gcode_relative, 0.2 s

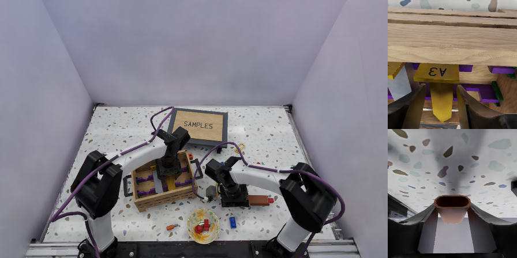R 182 -206 45, -3 -29 -96, 100 -4 -2, 41. L 270 100 73, 14 9 -99, 25 -97 -5, 40. Camera -110 21 871, 62 -2 -78, -2 -100 2

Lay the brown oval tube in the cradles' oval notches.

T1 G91 G1 X12.8 Y4.2 Z11.5 A5.5 B-0.2 C11.9 S0.0
T2 G91 G1 X-3.7 Y2.1 Z17.3 A0.4 B1.2 C-0.2 S39.3
